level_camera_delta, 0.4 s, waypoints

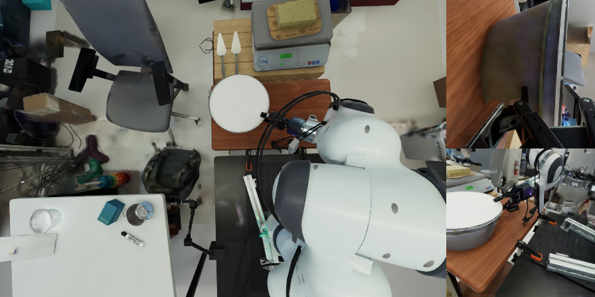R 122 741 199, -87 30 39, -27 -95 12, 43. Camera 844, -8 99 8, 100 8 0

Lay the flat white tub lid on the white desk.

R519508499499503501501
